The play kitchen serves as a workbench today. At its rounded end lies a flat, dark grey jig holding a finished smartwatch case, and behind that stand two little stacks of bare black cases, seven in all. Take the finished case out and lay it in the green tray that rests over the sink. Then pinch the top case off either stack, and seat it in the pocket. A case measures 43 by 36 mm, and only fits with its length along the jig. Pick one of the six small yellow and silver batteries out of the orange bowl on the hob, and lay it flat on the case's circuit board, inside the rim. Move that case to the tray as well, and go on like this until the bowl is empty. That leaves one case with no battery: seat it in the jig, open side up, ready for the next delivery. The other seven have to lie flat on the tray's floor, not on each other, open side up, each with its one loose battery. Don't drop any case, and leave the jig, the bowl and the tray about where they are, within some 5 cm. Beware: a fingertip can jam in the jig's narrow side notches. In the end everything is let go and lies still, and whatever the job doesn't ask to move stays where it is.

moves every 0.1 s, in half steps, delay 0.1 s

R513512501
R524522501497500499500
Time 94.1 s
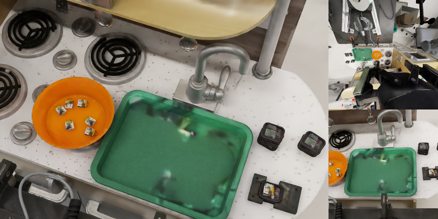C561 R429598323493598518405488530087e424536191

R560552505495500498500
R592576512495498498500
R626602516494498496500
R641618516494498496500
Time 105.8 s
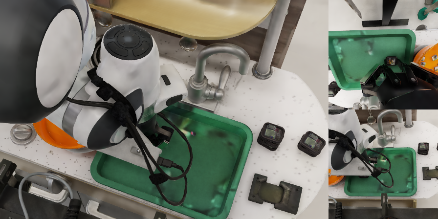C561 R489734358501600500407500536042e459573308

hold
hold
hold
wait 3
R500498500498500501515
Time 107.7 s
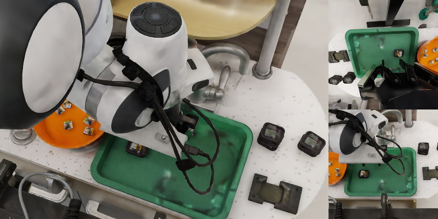C561 R510720357501600499408502539057e466566302

R695474505
R689482513503500503500
R683492520
R660514526
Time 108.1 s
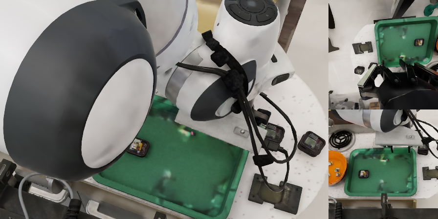C561 R536714356500600499409501541057e476568298

R641530532
R595548536
R560558539
R530554533
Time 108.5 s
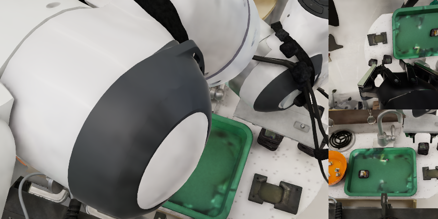C561 R553716359500600499409501542057e484577298

R514544527
R507530519
R506520515
R504516511
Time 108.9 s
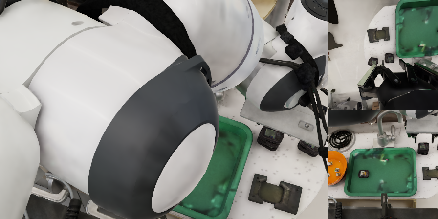C561 R554719361501600499409501541057e485582299

R504516509
R502516506
R500514504
R500510504
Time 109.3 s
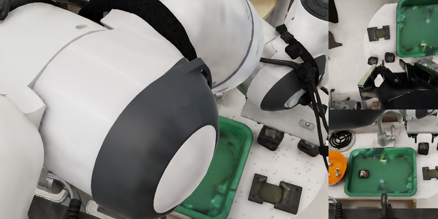C561 R555720361501600499408501540057e485583299

R500506504
R500504504
R499504503
hold
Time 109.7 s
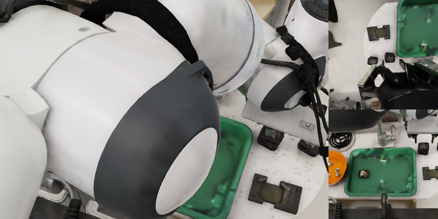C561 R555721362500600499408500539057e486584299

hold
hold
hold
hold
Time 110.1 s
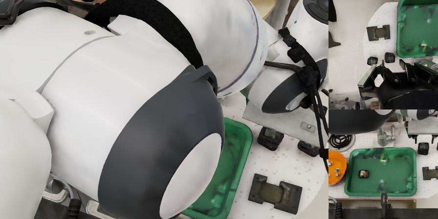C561 R554721362499600500408500539057e486585299

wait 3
R503510503
R507518506
R507526506
R507530506
R505532502
R503532503
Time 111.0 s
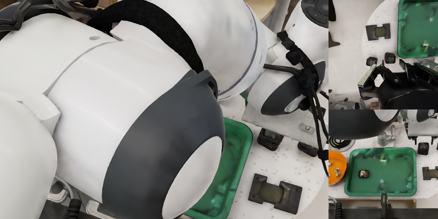C561 R555725362499600499408500539057e487588299

R503524501
R501518502
R501510504
R501504504
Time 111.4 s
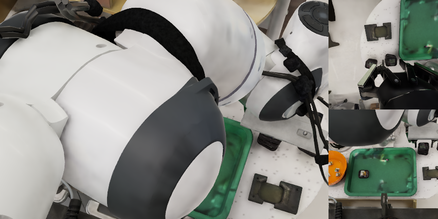C561 R554728361499600499408500539057e487590299

R504502505
R504500505
R503500503
R501502504
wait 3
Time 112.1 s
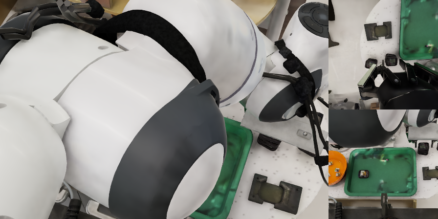C561 R555728362500600500408500539057e487590299

hold
hold
hold
R500500500500498500477
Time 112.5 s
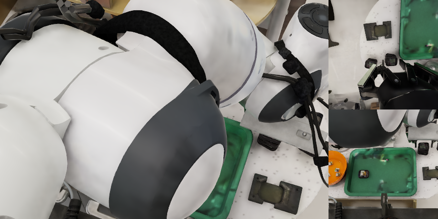C561 R555728362500600500408500539057e487590299

R500500500498498501477
R500500500498498501480
R499498498498498501489
R495494493498498501493
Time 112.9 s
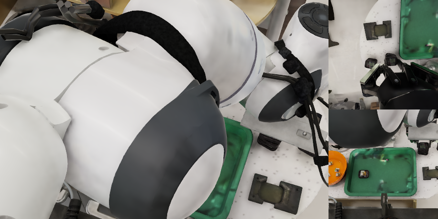C561 R555728362500600500408500539042e487590299

R491488488498498501493
R491478488498498501493
R491466488
R491456482
R488448475
R485450437498496501490
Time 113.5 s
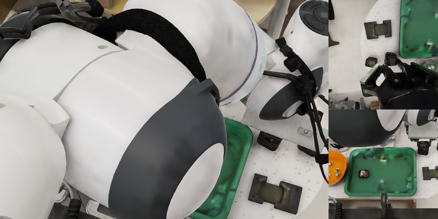C561 R555726363500600501408500539042e487588299

R482456404496494501490
R480474369496490501490
R475488347498488501490
R473502356498488501490
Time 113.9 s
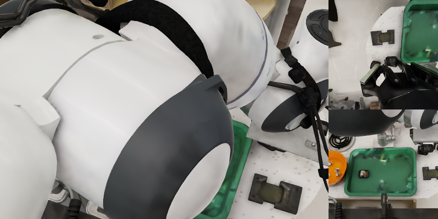C561 R556724350500600500407500536042e489582296

R468512377498490501490
R468512418499494503490
R471510451
R474500478
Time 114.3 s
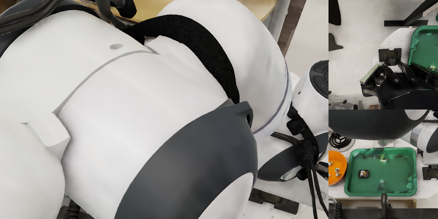C561 R555729336500600499406500533042e491578292

R481492490
R486490492
R488490492
R489490489
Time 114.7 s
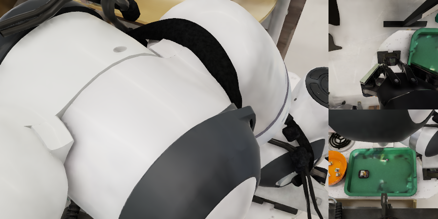C561 R553730336499600499406499533042e492578291

R491492488
R491492488
R491492488
R491492488
R491492488
R492490490
R493488492
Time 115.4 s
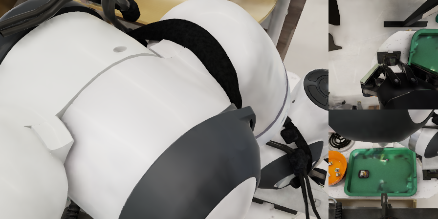C561 R553730335500600499405500533042e491578291

R494488496
R497490499
R498494501
hold
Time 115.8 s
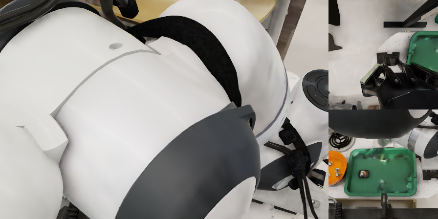C561 R552728334499600500405500532042e491576291

hold
hold
R502504499
R502504499
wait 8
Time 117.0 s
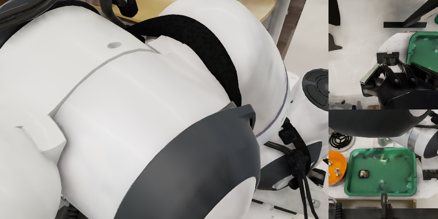C561 R552729334499600499405500532042e491577291

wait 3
R503500503
R503500503
R507508506
R512518510501498497490
R510526509
R508532505
R503528503
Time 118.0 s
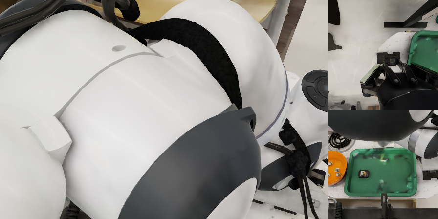C561 R553731334500600499405500531042e492578291

R501524502
R501518502
R501512502
R503508503
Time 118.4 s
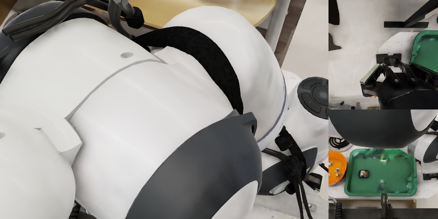C561 R552734334500600499405500531042e492581292

R503504503
R503504503
R503504501
R503504501
R503504501
R501502502
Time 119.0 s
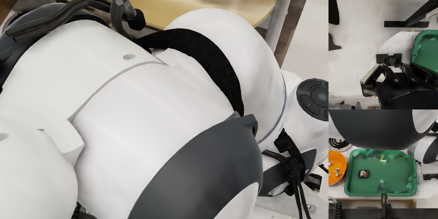C561 R552735334500600500405500532042e492581292

hold
hold
hold
R501500502500500500514
R503500501500500500510
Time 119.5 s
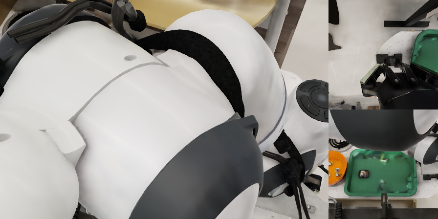C561 R552735334500600500405500532042e493581292

R497494499500500500510
R493490494
R492480490
R490470491
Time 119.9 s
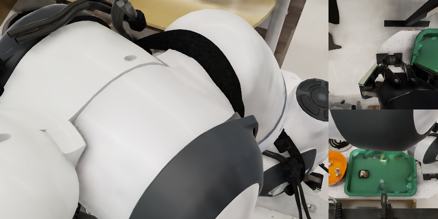C561 R553734335501600500405501531052e493581292

R484456491
R476442492
R435434504499498503500
R394430515
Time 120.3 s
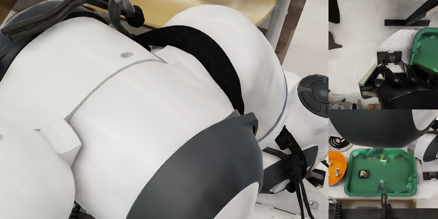C561 R551730337501600501405500531052e490577292

R349438530497488503512
R320446539498482501512
R306454540498476501509
R303458535499474498500
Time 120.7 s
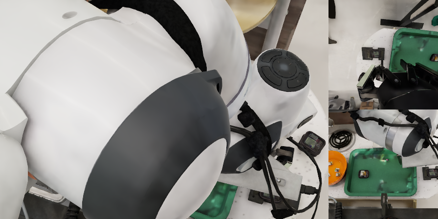C561 R528725347500600503402499519064e481569295

R310458530499472498500
R318458527499472498500
R322456528499472498500
R327456528501472497500
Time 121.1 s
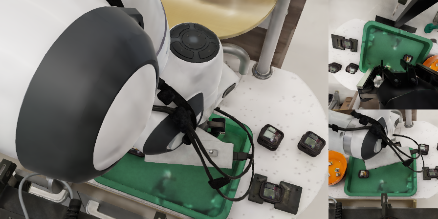C561 R503722355500600504400499503064e471564299

R327458528502472499500
R329460529502472499500
R335462527499478498500
R342464529499484498500
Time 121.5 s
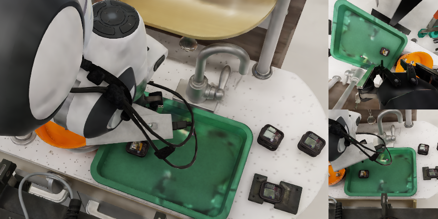C561 R477719364498600507401499486064e459561302

R365480522497492497500
R388496515
R434512500
R472524494497504497500
